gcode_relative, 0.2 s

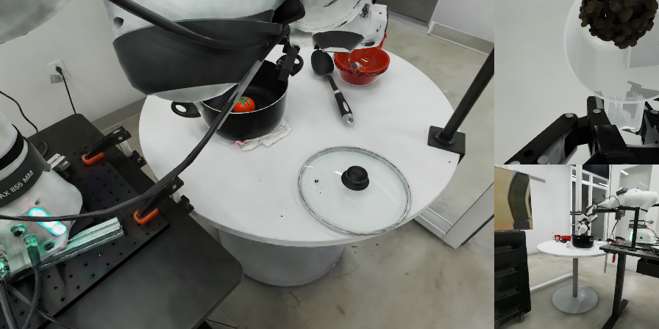R 499 63 268, -46 88 -9, -88 -46 -4, 26. Camera 59 -467 582, 45 47 -76, 69 -72 -4

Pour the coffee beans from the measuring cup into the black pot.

G91 G1 X1.8 Y-3.5 Z3.2 A6.8 B3.8 C0.2 S0.2
